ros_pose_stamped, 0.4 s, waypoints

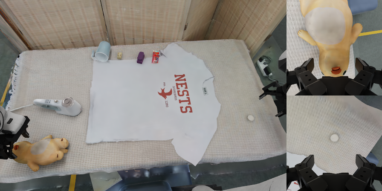R 344 -582 144, -9 20 -98, -92 -40 0, 85. L 289 476 105, -28 4 -96, -94 18 28, 85. Camera 94 -10 844, 45 -5 -89, -10 -99 0
right_pose: {position: {x: 0.3436, y: -0.5822, z: 0.1440}, orientation: {x: -0.830, y: 0.546, z: 0.094, w: 0.061}}
right_gripper: {position: 0.0849}
left_pose: {position: {x: 0.2889, y: 0.4759, z: 0.1048}, orientation: {x: 0.631, y: -0.763, z: -0.106, w: 0.093}}
left_gripper: {position: 0.0847}

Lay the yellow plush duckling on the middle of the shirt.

right_pose: {position: {x: 0.3435, y: -0.5821, z: 0.1439}, orientation: {x: -0.830, y: 0.546, z: 0.093, w: 0.062}}
right_gripper: {position: 0.0850}
left_pose: {position: {x: 0.2746, y: 0.4768, z: 0.0522}, orientation: {x: 0.628, y: -0.767, z: -0.101, w: 0.084}}
